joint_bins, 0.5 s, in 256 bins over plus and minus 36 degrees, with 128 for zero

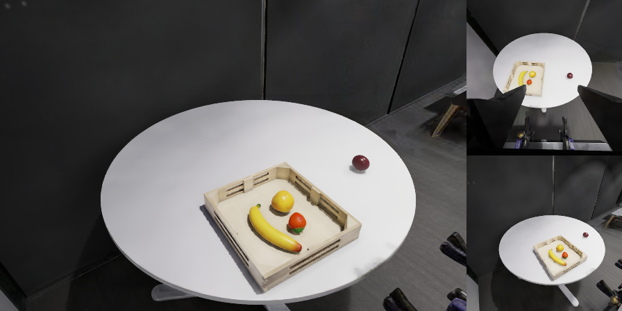R joints -1 70 74 -43 1 0, 354 -6 404, 77 -2 -64, -2 -100 0, 86. Camera 215 545 600, 68 -46 -57, -58 -81 -4

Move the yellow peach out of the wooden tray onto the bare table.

132 153 144 132 132 131 254
